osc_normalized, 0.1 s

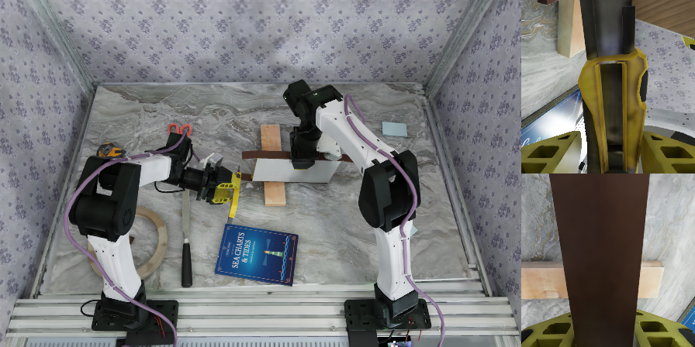R 376 -99 126, 1 12 -99, -100 -3 -1, 22. L 299 73 99, -15 -95 -28, 27 -31 91, 35. Camera -144 3 971, 49 0 -87, 0 -100 0

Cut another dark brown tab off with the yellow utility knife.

[0.000, 0.000, 0.000, 0.000, 0.000, 0.000, 1.00, -0.002, -0.005, -0.009, 0.003, 0.007, -0.004, 1.00]
